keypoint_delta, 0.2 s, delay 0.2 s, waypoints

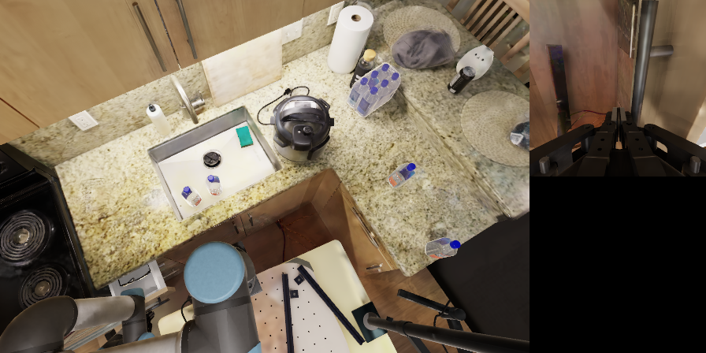R -468 1374 -83, 17 89 41, -47 -30 83, 1. Camera 1458, 0 93 36, 100 0 0

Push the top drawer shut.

R493506517489495518493495510
